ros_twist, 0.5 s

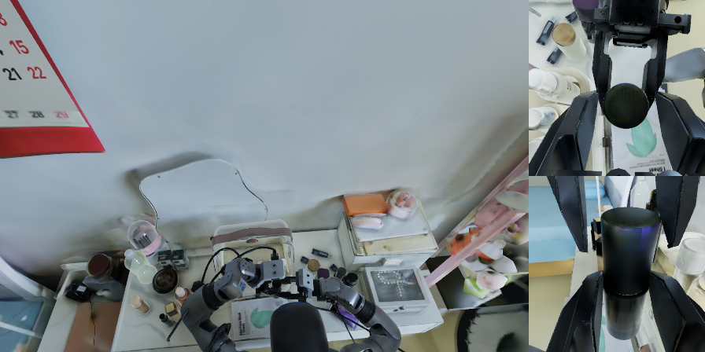R 228 24 220, 12 98 -15, 99 -12 0, 30. L 227 26 258, -1 -64 -76, -100 3 -1, 41. Camera -64 76 1107, 65 -4 -76, -7 -100 -1

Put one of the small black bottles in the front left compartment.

right_twist: {linear: {x: 0.000, y: 0.000, z: 0.001}, angular: {x: 0.00, y: 0.00, z: 0.00}}
right_gripper: {position: 0.000}
left_twist: {linear: {x: -0.003, y: 0.022, z: 0.037}, angular: {x: -0.02, y: 0.00, z: 0.01}}
left_gripper: {position: 0.041}
